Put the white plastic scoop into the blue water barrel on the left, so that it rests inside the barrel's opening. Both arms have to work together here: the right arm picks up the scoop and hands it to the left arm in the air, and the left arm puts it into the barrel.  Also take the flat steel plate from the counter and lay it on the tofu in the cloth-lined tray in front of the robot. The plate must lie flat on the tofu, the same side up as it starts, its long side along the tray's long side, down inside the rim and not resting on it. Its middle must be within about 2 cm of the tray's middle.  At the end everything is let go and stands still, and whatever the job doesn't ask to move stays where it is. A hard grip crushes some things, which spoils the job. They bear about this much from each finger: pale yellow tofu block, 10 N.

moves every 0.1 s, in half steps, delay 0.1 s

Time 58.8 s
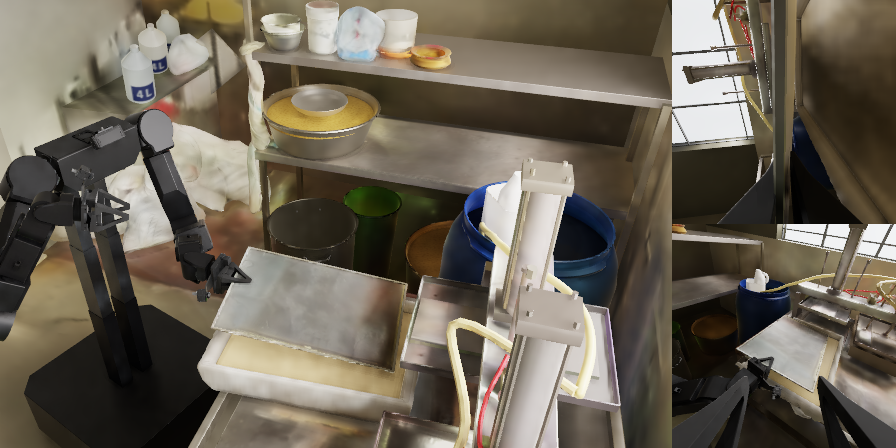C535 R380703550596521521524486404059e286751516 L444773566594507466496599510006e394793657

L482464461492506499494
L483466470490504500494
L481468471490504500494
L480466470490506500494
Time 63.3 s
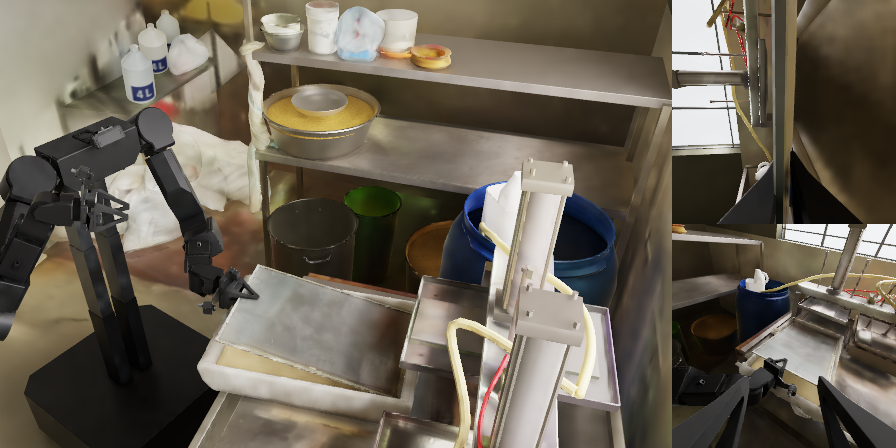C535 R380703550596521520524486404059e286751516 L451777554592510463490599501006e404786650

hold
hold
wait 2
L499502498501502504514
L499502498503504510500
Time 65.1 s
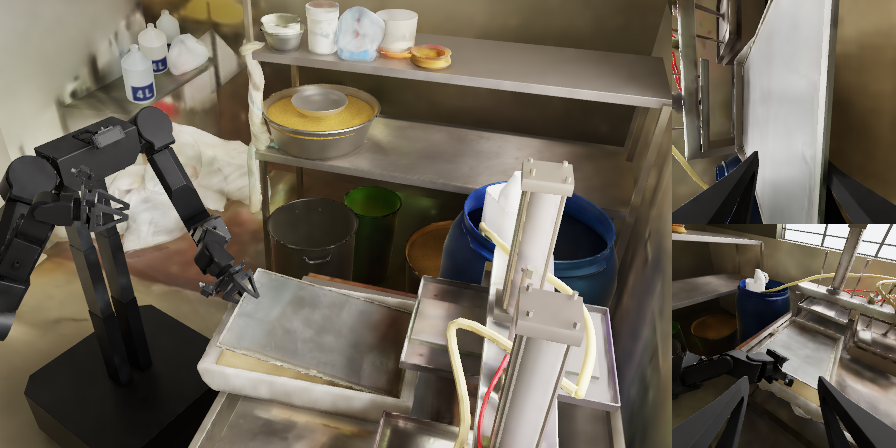C535 R380703550596521520524486404059e286751516 L448779554570550449448585511045e408783650

L457542512506506511500
L452542513506504511500
L451530511506504508500
L448522511506504508500e486514511
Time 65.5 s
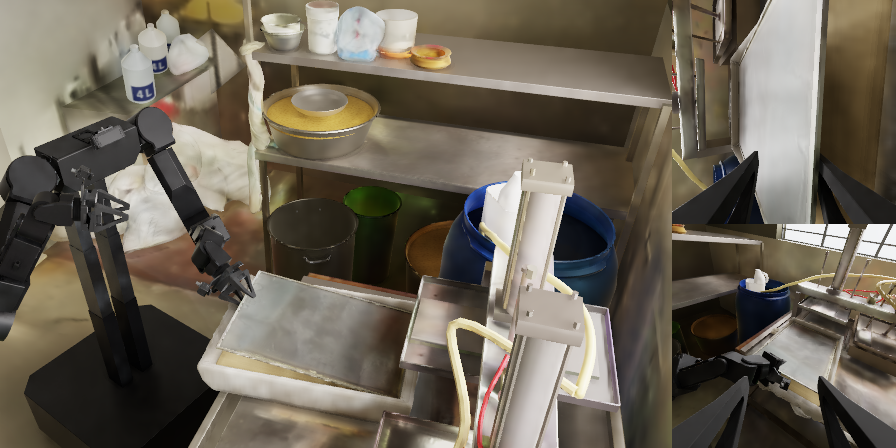C535 R380703550596521520524486404059e286751516 L444780556569551449447584512045e407785652

L447504512504506509500e489510508
L453488517504506505500
L467470532504504505500
L478470544506504508500
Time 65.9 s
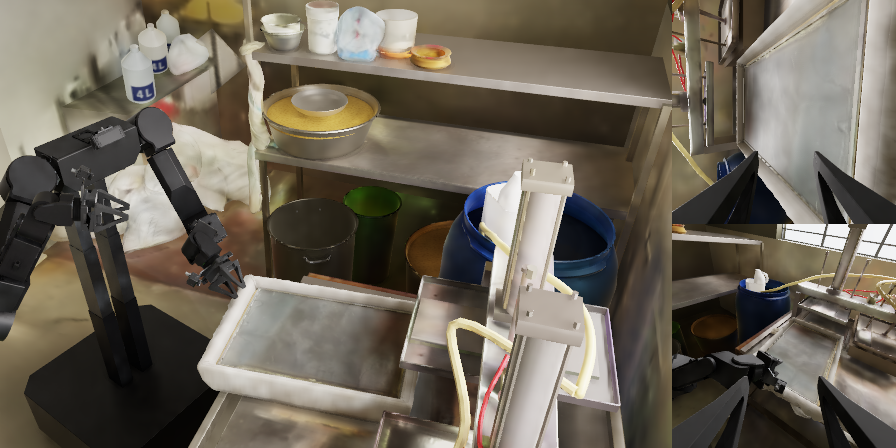C535 R380703550596521520524486404059e286751516 L439774558569550448447584511045e406785652

L487464557504508502500
L494466566503512498500
L500482584506514491512
L513494598506512485512
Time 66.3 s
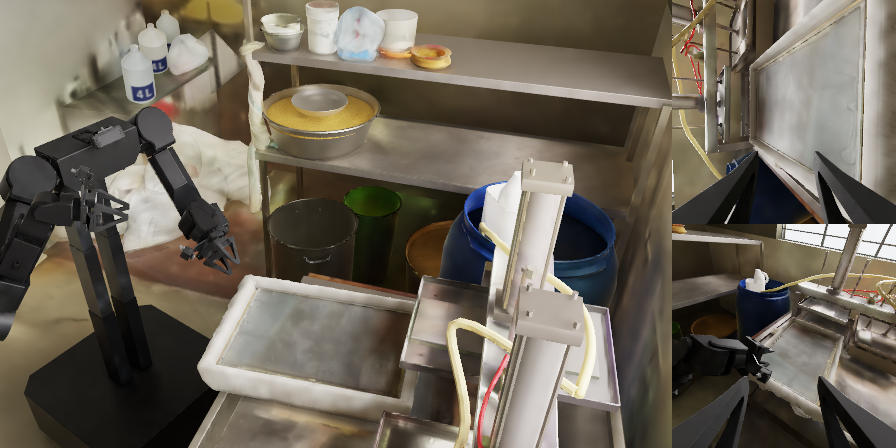C535 R380703550596521520523486404059e286751516 L435759569567547443451586513047e408784655

L506512578508512491511e501516572
L500522554509510496505e487520550
L489540523508506507500
L489546508509504508500
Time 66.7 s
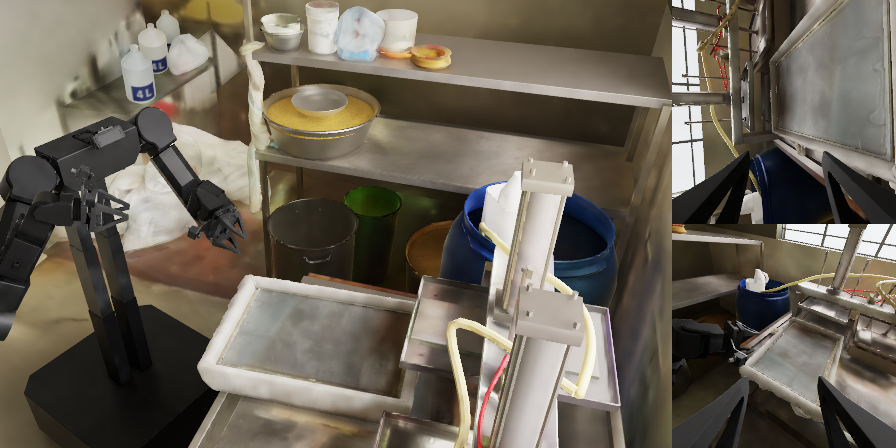C535 R380703550596521520524486404059e286751516 L439751582570538439462591514059e413784665

L492550503510504510500
L492552503510504510500
L492552503512502509500
L494552505513502511500
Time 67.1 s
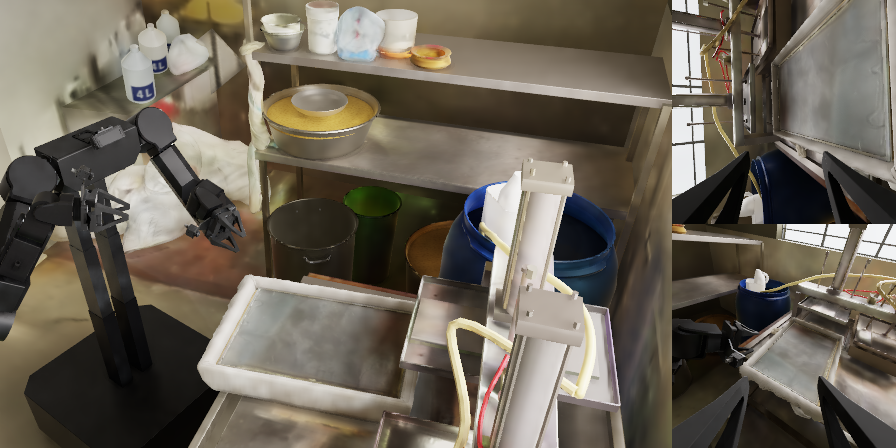C535 R380703550596521521524486404059e286751516 L438752582569538438462591514059e412784666

L496540501509502508500
L503522500504500505500
L503516500
L503512500
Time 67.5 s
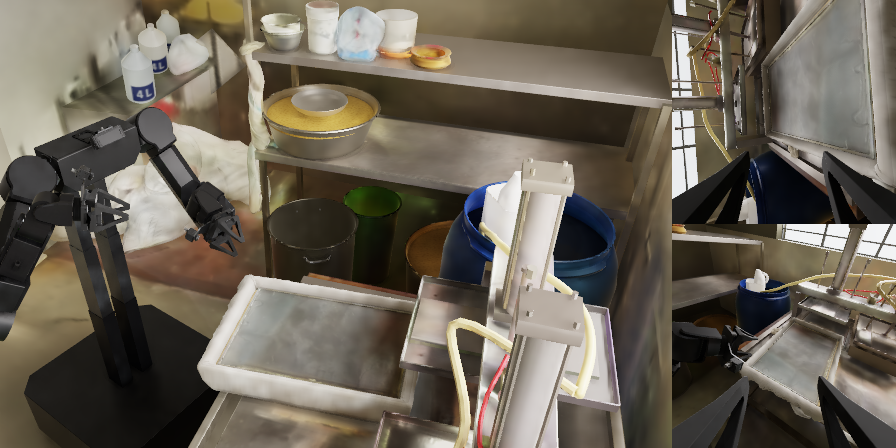C535 R380703550596521521524486404059e286751516 L437756582567542438459590517059e411786667

L501506502
hold
hold
hold
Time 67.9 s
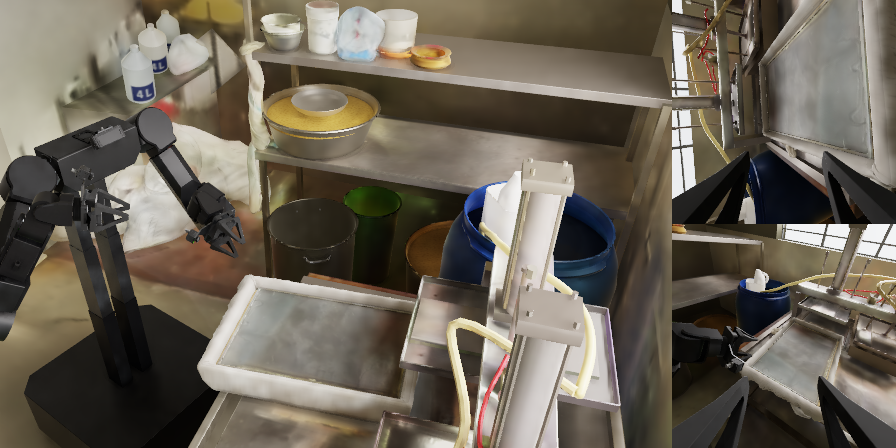C535 R380703550596521521524486404059e286751516 L437757582566543439459589518059e410786667

hold
hold
hold
hold
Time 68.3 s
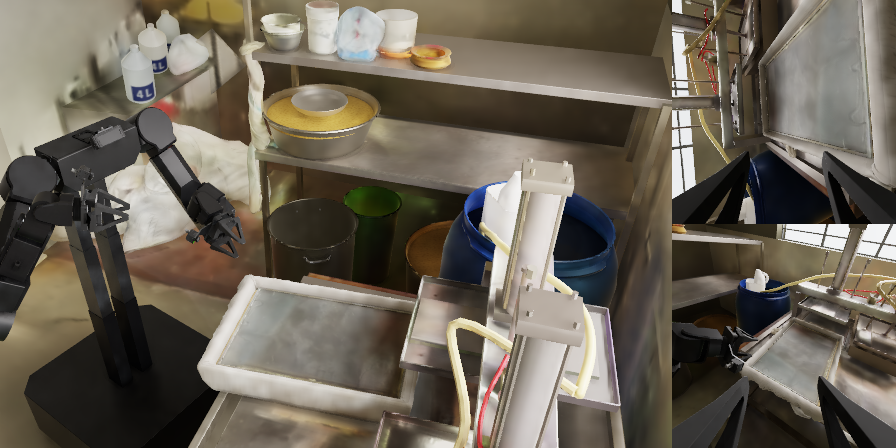C535 R380703550596521521524486404059e286751516 L437757582566543439459589518059e410786667

hold
hold
hold
hold
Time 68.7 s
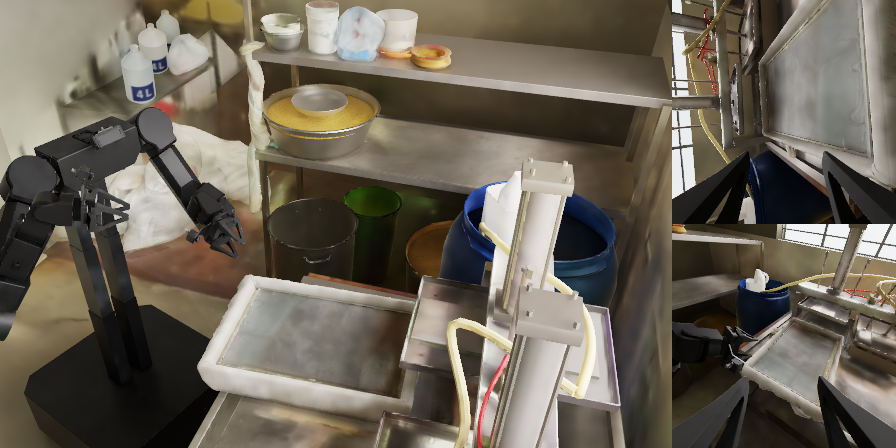C535 R380703550596521521524486404059e286751516 L437757582566543439459589518059e410786667

hold
hold
hold
hold
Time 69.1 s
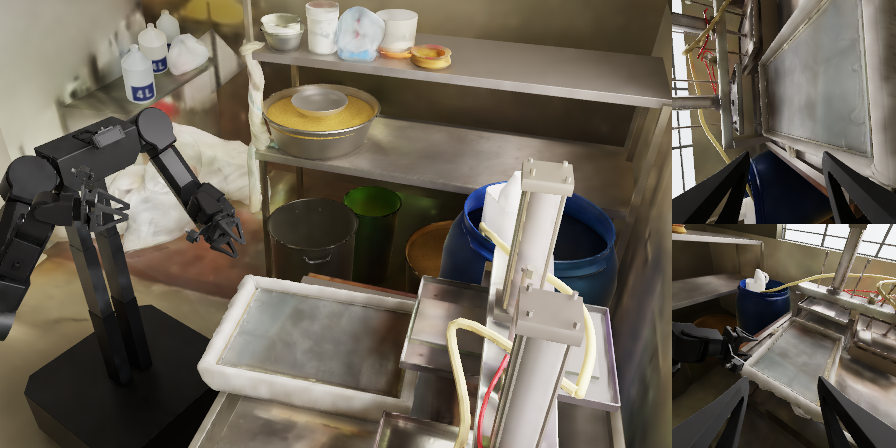C535 R380703550596521521524486404059e286751516 L437757582566543439459589518059e410786667

done
